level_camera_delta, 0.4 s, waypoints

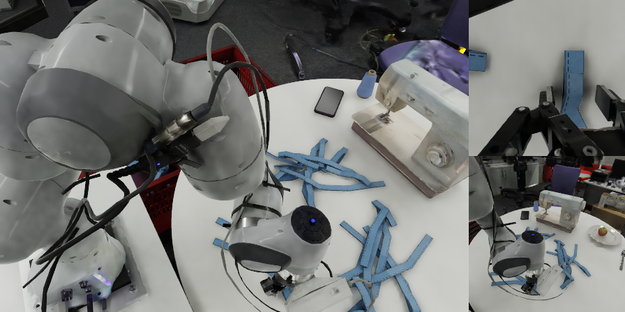R 124 827 260, -1 100 1, -92 -1 -40, 50. Camera 843, 0 77 64, 100 0 0

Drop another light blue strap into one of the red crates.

R502504502499501499501
